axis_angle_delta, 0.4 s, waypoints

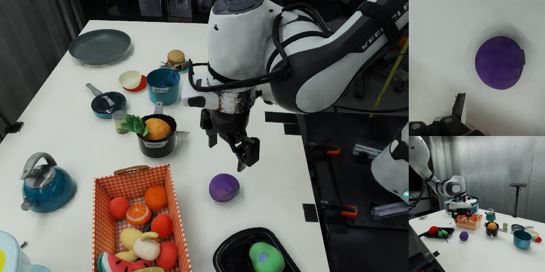R 467 95 156, -1 0 -100, -72 69 0, 88. Camera 481 507 668, 6 -68 -74, -100 -9 0

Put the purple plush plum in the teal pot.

position: 0.0 -0.1 -11.7; rotation: 0.36 -0.75 0.55 0.4; gripper: 8.8
